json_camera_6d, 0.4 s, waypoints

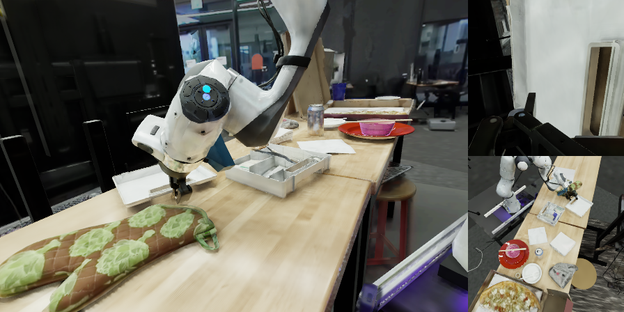R -163 59 618, -37 40 84, 40 88 -24, 88. Camera 276, -9 -94 -32
{"arm": {"position": [-0.163, 0.059, 0.618], "rotation": [0.838, -0.250, 0.486, 0.404, 0.882, -0.243], "gripper": 0.088}}

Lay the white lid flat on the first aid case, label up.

{"arm": {"position": [-0.171, 0.056, 0.627], "rotation": [0.843, -0.242, 0.481, 0.390, 0.891, -0.234], "gripper": 0.048}}
